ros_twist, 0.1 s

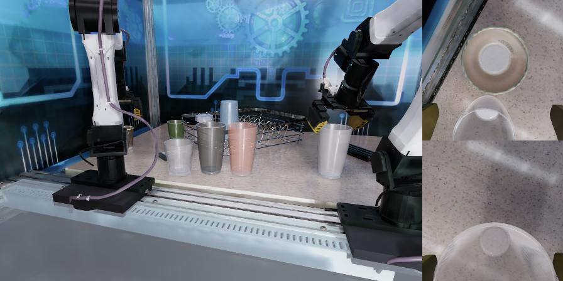R 259 -216 134, 40 19 -90, 43 -90 0, 92. L 274 462 123, 27 15 -95, 51 -86 0, 91. Camera -508 -101 294, 92 28 -27, 29 -96 0

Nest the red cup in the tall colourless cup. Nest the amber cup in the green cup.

right_twist: {linear: {x: -0.007, y: 0.033, z: 0.158}, angular: {x: -0.02, y: 0.00, z: 0.11}}
right_gripper: {position: 0.093}
left_twist: {linear: {x: 0.000, y: 0.000, z: 0.000}, angular: {x: 0.00, y: 0.00, z: 0.00}}
left_gripper: {position: 0.092}
